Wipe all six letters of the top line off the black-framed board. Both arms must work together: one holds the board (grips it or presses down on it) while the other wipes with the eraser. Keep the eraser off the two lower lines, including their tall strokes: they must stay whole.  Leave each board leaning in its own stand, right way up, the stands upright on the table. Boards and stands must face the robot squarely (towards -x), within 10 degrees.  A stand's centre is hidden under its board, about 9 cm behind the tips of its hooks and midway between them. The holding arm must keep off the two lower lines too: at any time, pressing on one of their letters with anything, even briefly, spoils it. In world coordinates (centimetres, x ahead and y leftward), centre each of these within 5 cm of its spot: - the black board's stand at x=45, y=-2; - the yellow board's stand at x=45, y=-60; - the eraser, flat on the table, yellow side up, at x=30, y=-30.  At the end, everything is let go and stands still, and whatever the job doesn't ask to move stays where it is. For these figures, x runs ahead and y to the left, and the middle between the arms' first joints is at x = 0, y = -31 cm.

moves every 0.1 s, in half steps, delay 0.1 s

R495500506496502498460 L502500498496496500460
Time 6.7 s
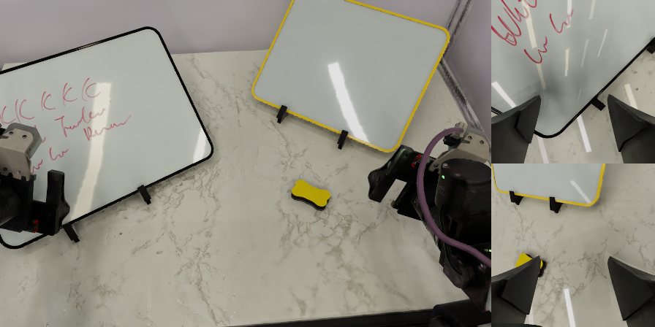C553 R565651351498539592594532489087 L413651341510560579598509480087

R491502511490504495460 L506500497494490499460
R481502530477510490467 L515500489484476497467
R469490552469514485494 L521498486478462494494
R457476583459522482500 L528492480471444491500
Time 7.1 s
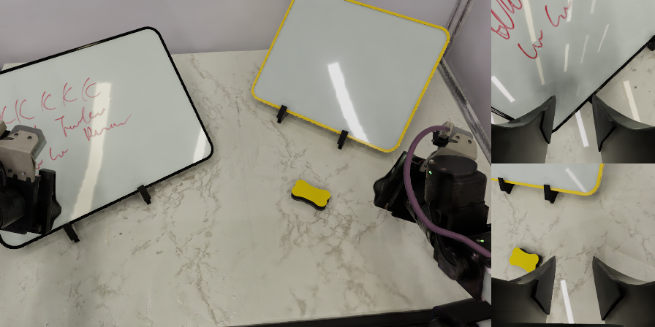C553 R561655353499551586595526485044 L416654339507567574598507484044

R451476596452528480500 L524482480467426489500
R447486602441532483500 L522482476461414487500
R445492598437534485500 L521488468457406484500
R447500584434536492500 L517494461457406484500
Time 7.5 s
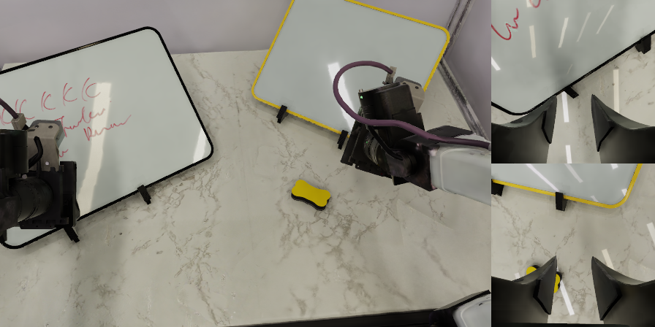C553 R550653372511572568595513471043 L424653336494580560599500510043

R450510568432534498500 L520494460461410485500
R462512541438532503500 L515494463467422487500
R468512521445528505500 L515492467473434490500
R484508495455522506500 L508490475481450492500
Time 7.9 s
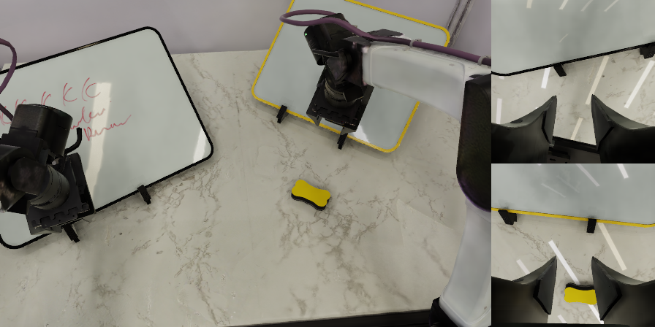C553 R539654388517588545590506456043 L428654332483591538590498544043

R493504483466516503500 L506488482488462495500
R506500478476512502500 L501486490494474499500
R510496481484508499500 L498486498498484502500
R511496485490506499500 L498484504500492504500
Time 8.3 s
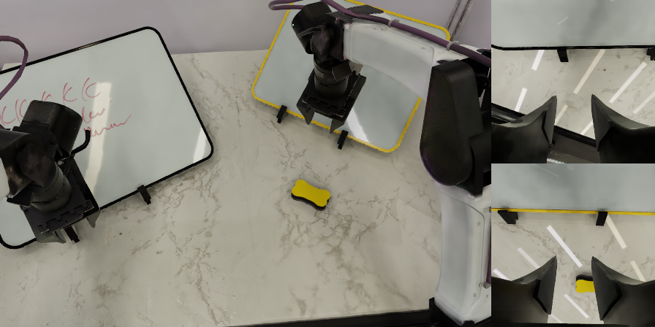C553 R537655388516593533587502451043 L429655328481594530583499556043

R511496491494504497500 L495484506502494504500
R508494497 L495484508504496504500
R508494499 L495486508504496504500
R508494499 L496492504
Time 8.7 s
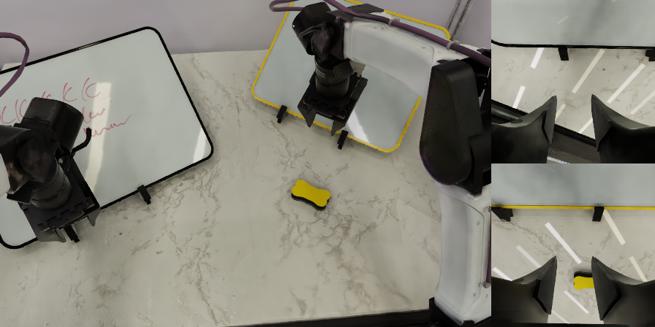C553 R538655387517593531587501450043 L429653329480593530581499558043

R506498501 L498496502
R506500499
hold
hold
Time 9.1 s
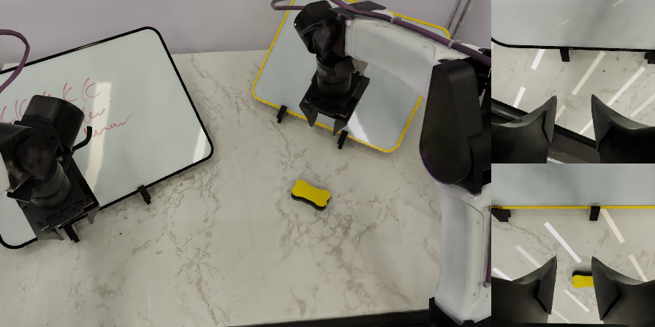C553 R538654386518594530586500449043 L429653329478593530581500559043

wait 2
R508506505 L496508502
R516514503 L492518503500502500500
R534534507 L479540508500504500500
R547554508 L469564511500506500500
R551574508 L463588511498508500500
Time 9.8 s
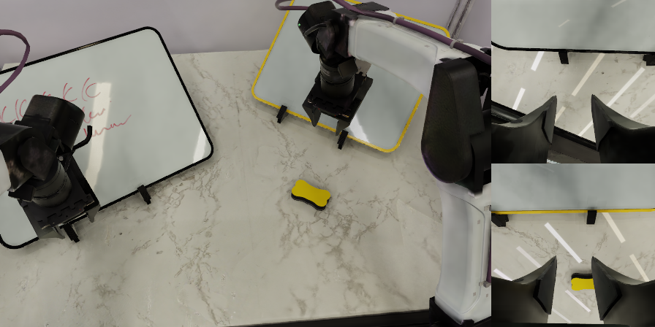C553 R542658387519594529585499447043 L427655331478592531581500559043

R547576516502494500500 L467596513498510498500
R528568525506492503500 L478584522502512496500
R514566527506492505500 L486572527506510495500
R502556520504492504500 L494552526506510495500
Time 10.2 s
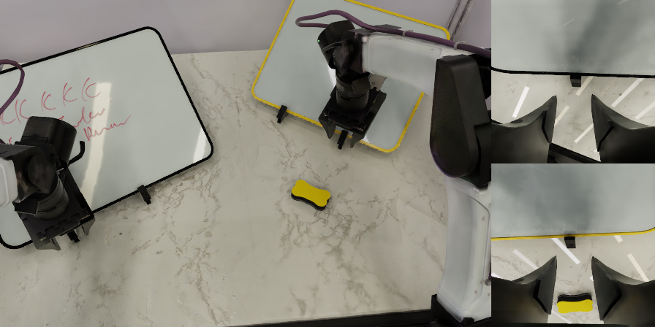C553 R550667389520594529584498446043 L422668332477593528581503558043

R497546514504492504500 L496540518506508495500
R494530505502492504500 L499526510505506494500
R492520501502492504500 L500520500502506496500
R494516497500494502500 L501518494
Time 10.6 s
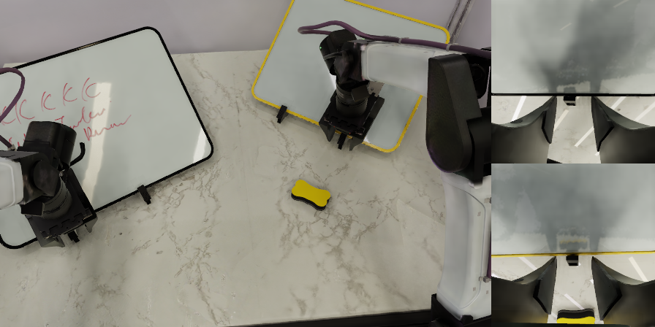C553 R550671391519593530585500447043 L421671335478592531582500557043

R494516495500494502500 L501518490
R497516494 L501518488498504496500
R497516494 L501518486496504496500
R497514492 L501516488
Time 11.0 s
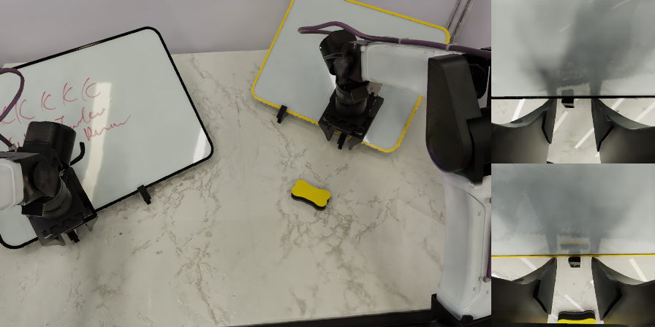C553 R550672391519593531586500448043 L421672335479593531583500556043

R496506496 L501508494
R496502500
hold
hold
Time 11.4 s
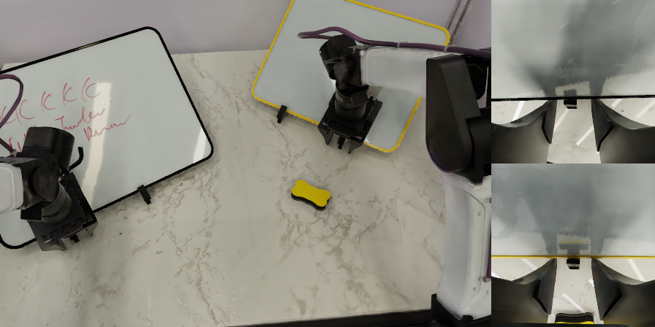C553 R550673391518594531586500450043 L421673334480593531583499555043

hold
hold
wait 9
R500496498500500500460 L498498500500498500460
R500496498500500500460 L498498500500500500460
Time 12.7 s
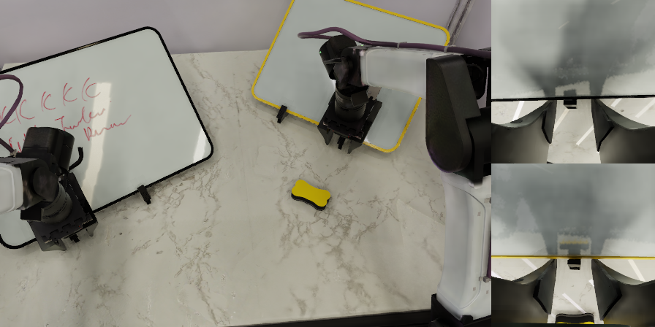C553 R550673391518594531586500450031 L421673334480593531583499555031

R500496498500500500469 L500498500500500500469
R498496498500502500487 L500500500500502502487
R502492496500500500487 L498498502500504504487
R506490495500498502487 L494494503500506504487
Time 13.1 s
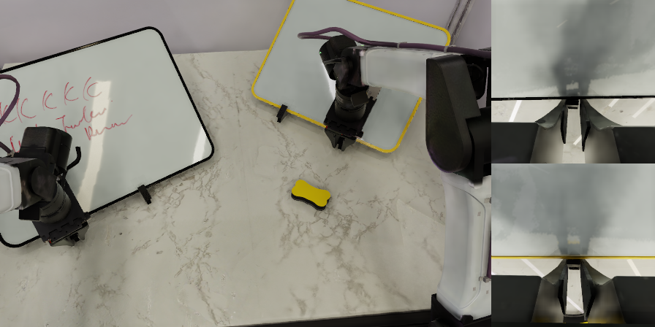C553 R550673390518594531587500450014 L421673334481593531582498557014

R519488488500492500490 L485494515500512502490
R530486479500484500490 L476492524500518504490
R549486468500474500490 L462492541500530504490
R565486466500466502490 L453492554500538504490
R579486465502458502490 L444492569500544504490
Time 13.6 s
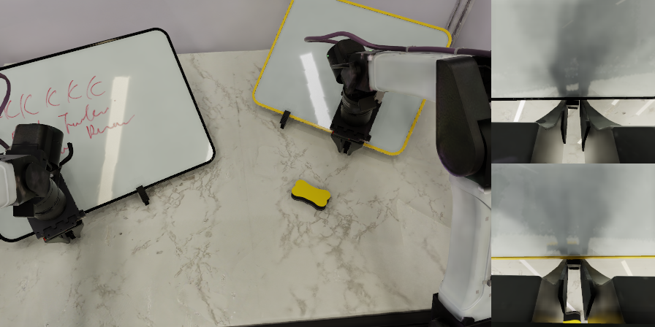C553 R555673385515594531591499459013 L418673337484594531587498550013

R585486467502454502490 L441492583504546504490
R587486473506448503490 L440490593508548505490
R586486479506444503490 L439486601510548505490
R575486490508446503490 L439486601513544507490
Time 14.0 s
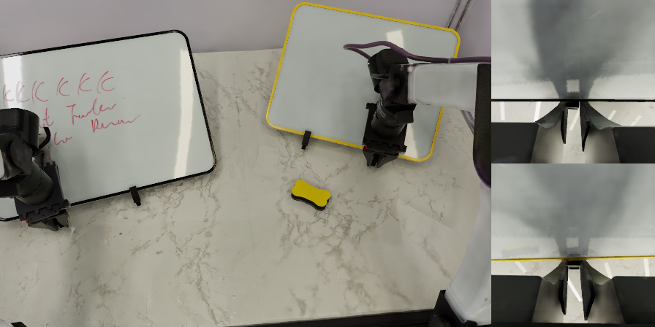C553 R569673377508595530598499478013 L411673344493595529595497532013

R567486496510448503490 L443486601515538507490
R552486503510456503490 L452486592517532508490
R540486503510462503490 L456484587517526508490
R527486508510470503490 L463484577518520506490
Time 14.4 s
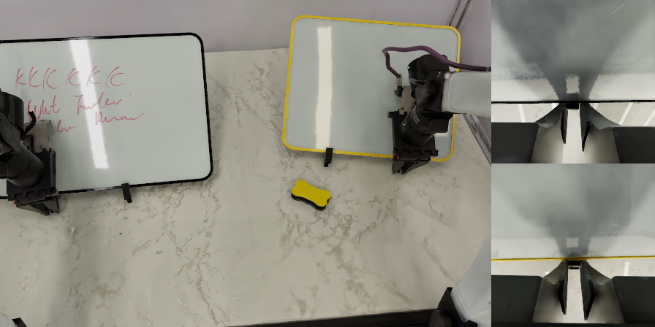C553 R579673374501595531600500498013 L406673351499596529599497516013

R517486510510478503490 L468484569518514506490
R509486513508484503490 L475484558518508506490
R503486512508490503490 L479484552518504506490
R501484514508492503490 L482484551518502506490
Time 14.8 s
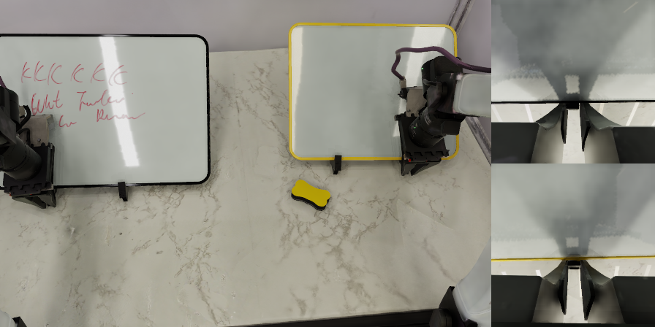C553 R582673373499595531600499505013 L404674354500596529599497511013

R497486514508494505490 L482484551518502506490
R497486514508496505490 L482484551518502506490
R495484514508496505490 L482484547518500506490
R495486514508498505490 L484484543518498506490
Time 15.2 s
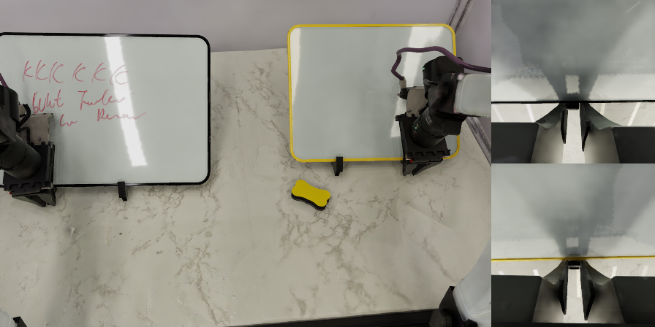C553 R582673373499595531600499506013 L404674355501596530600497508013

R493486513508498505490 L487484537516496505490
R493486513508498505490 L487484537516496503490
R493486513508498505490 L487486535516496503490
R495486514508498503490 L489486531516496503490
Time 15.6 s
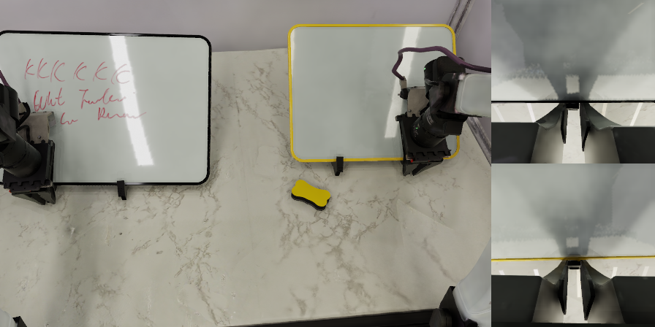C553 R582673373497595531600501507013 L403673357500595532600498508013

R497488514508500501490 L492488523512496503490
R501488514508500501490 L499490512506498501490
R501492512506502499490 L503492506
R501496512 L506494501
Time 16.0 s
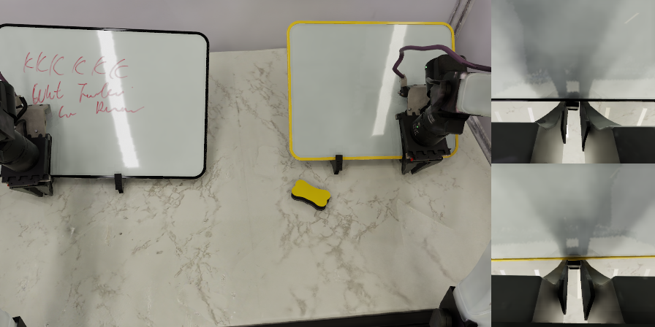C553 R581672373496594533600502508013 L401672360497593537600500509013

R503498510 L506496497
R503500510 L508496495
R503500510 L508498495
R503500508 L506498495
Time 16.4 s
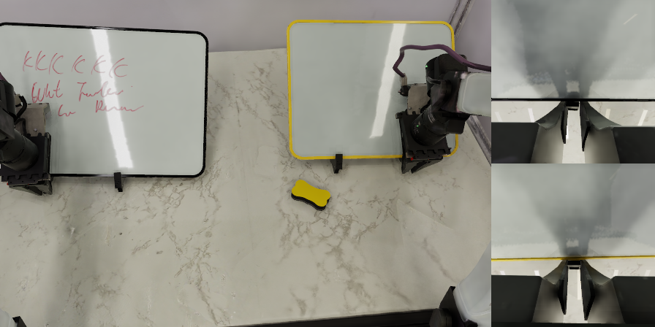C553 R581672374496594533600501508013 L401672361497593537600500509013

R501500506 L506498495
L506498495
L506498495
L506498495
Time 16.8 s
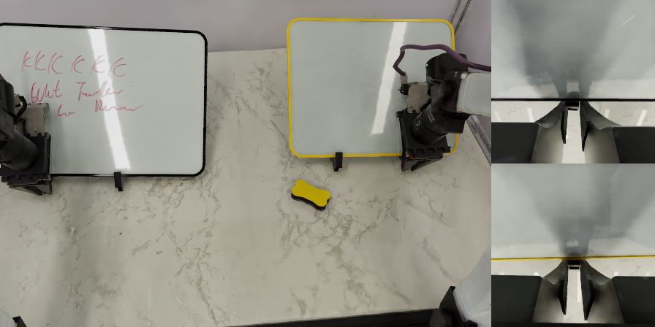C553 R581672375496594534600501508013 L401672360496593537600500510013

L506498495
L505498494
L504498496
L504498496
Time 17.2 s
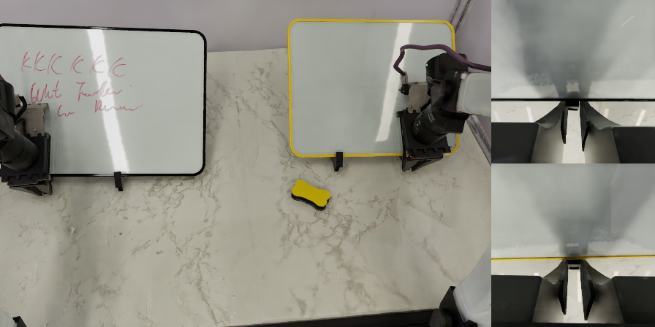C553 R582672375497594534600501507013 L401672360497593536599500510013

L504498496
L504498496
L504498496
L502498496
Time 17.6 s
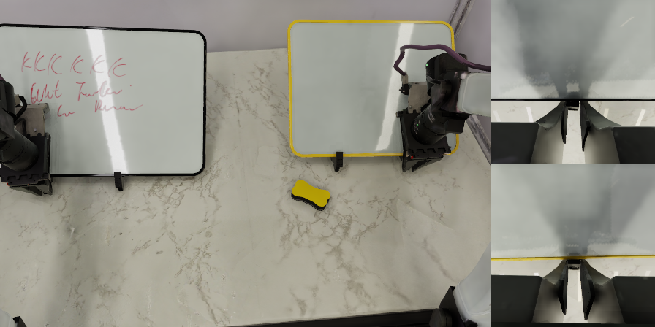C553 R582672375497594534600501507013 L401672360497593536599500510013

L502498496
hold
hold
hold
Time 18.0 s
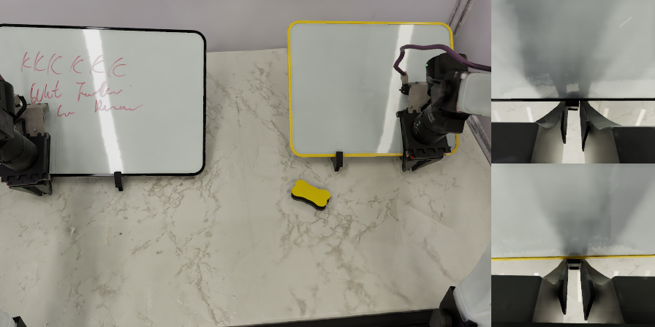C553 R582672375497594534600501507013 L401672360497593536599500510013

hold
hold
R500500500500498500531 L502502500500500498540
R500500500500498500531 L502502500500500498540
R500500500500498500528 L502502498500500500540
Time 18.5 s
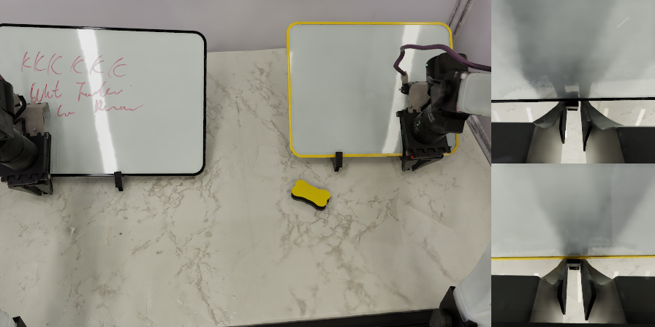C553 R581671376497593537600501507041 L402670361499592539600498509049

R501504488 L497516488494498501510
R501504488494500499500 L495524484490498503506
R501504488494500499500 L494526481490498503500
R501504488494500499500 L496524482490498503500
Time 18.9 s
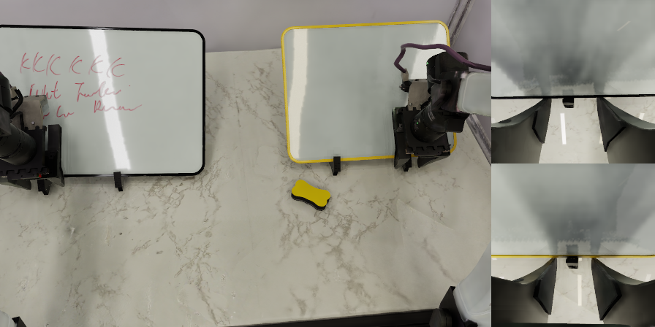C553 R581671376497593537600501507043 L402669362499591541600497509058

R501504488494500499500 L498524482490498503500
R501504488 L497524484490498501500
R501498484 L500510476492498501500
R502494478 L501494468494498499500
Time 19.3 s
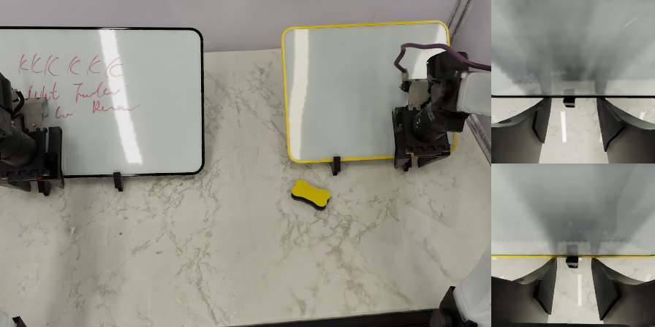C553 R581671376496593537600501507043 L401670362498592539600498510058

R503472470496498500500 L506454452
R501452462 L511418439
R500428450504492500500 L560394439498524502500
R501416442508488501500 L608394441498548504500
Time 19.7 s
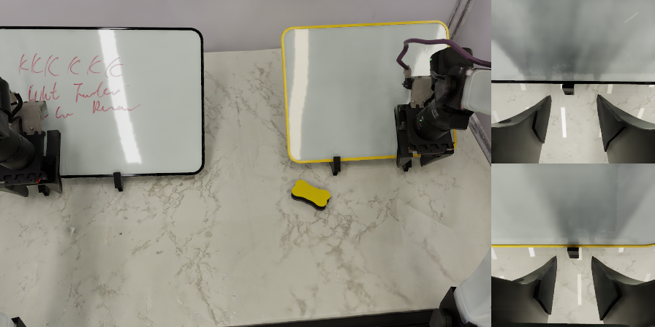C553 R581664374496592538600501508043 L403663356497592539600499510058

R498420432516478503500 L655426447492572505500
R495436421518472506500 L687452452487588507500
R491470419515466507500 L686468460489592509500
R486492431515464507500 L679470469493590509500
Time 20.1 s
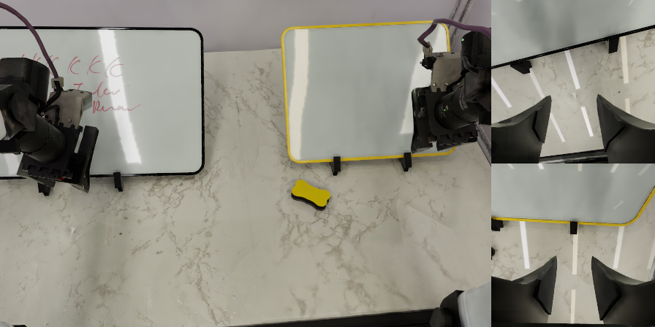C553 R582647367492584553599499517043 L429656351509594534596502471058

R484510448513466507500 L676468487499590510500
R483520460511470507500 L677474497501590508500
R486520479509476507500 L676490503499592510500
R489518489507482507500 L674498503499592510500
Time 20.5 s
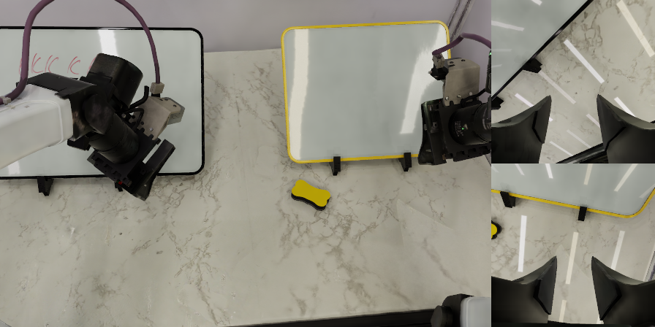C553 R581645360482580557596500529043 L459653350520594528572505431058

R492520495506486505500 L674500509501594510500
R494522495502490502500 L676500511503596508500
R494524495500494502500 L678502513503598508500
R496524496 L678506511501598508500
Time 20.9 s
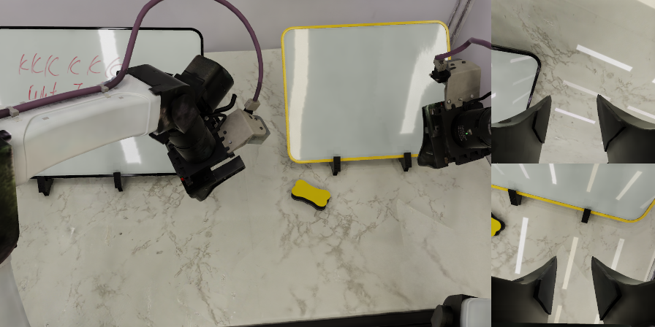C553 R580645360479578559594500533043 L488655354525595519533510406058

R496524496 L668508509501594508500
R497520494 L654508505499590508500
R498512498 L623506497497580508500
R500506500 L597504492495570508500
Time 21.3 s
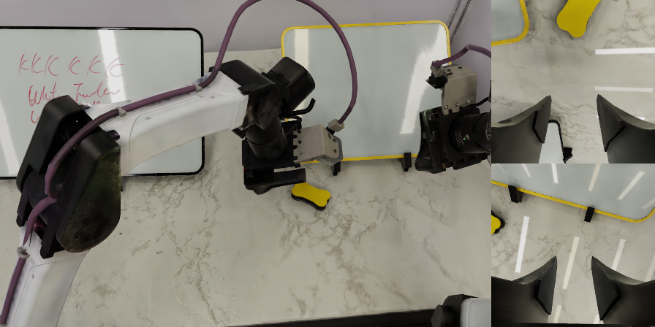C553 R579647359478578558594501534043 L516658358529595512492515401058

L560500485493552507500
R502504498 L536496481494540505500
L512494475492526505500
L502492474492518503500
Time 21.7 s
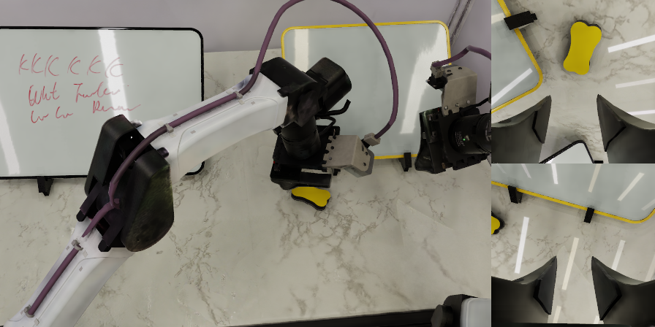C553 R580647359478578559594501534043 L524660360528596507473515405058

L500490476492512501500
L502490476492510499500
L504490478494508499500
L506490478494508499500
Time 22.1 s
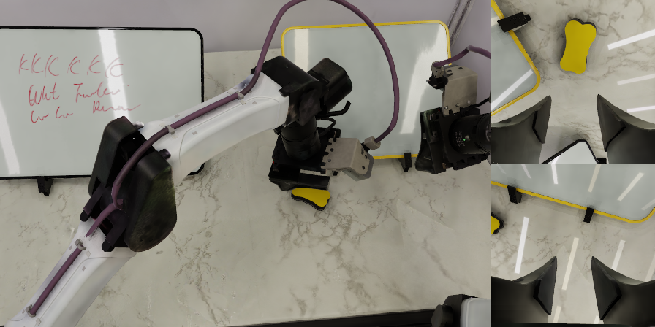C553 R580647359478578559594501534043 L524660359527596505470513406058

L506490482494506499500
L505490488496504498500
L503496494
L498504498
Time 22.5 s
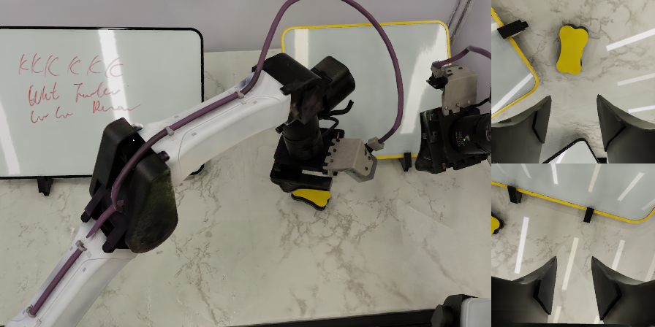C553 R580647359478578559594501534043 L525658357528596502467512406058

L496506500
L496504500
L498504502
L498504502
L498504502
L498504502
L498504502
L498504502
L498504502
L498504502
L498504502
hold
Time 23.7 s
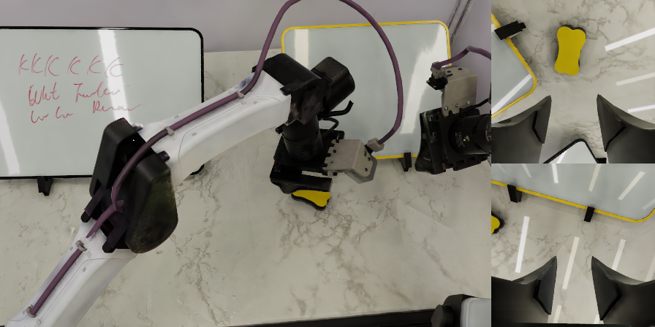C553 R580648359478578558594502534043 L525658356528596502467511406058

hold
hold
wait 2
L510508503500500498495
L518518506498498496495
